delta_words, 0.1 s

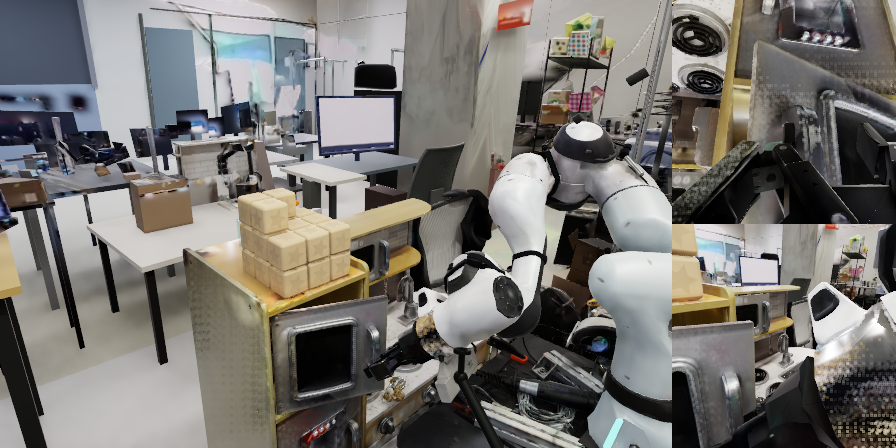R 84 573 746, -56 72 42, -61 0 -79, 50. Camera 863, 0 33 95, 100 0 0

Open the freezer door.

R right 26 up 2 away 3 tipaway 1 ccw 12 open 15
